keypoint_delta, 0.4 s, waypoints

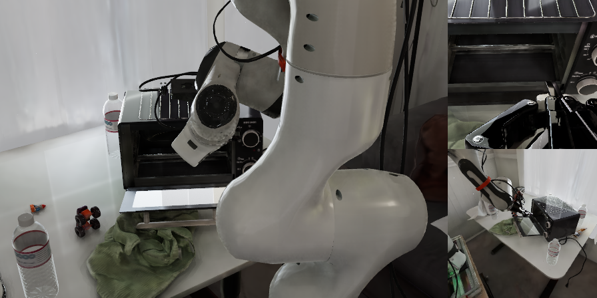R -28 566 1035, -5 61 79, 100 0 6, 0. Camera 767, 0 49 87, 100 0 0

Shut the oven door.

R553578389521484513512485509
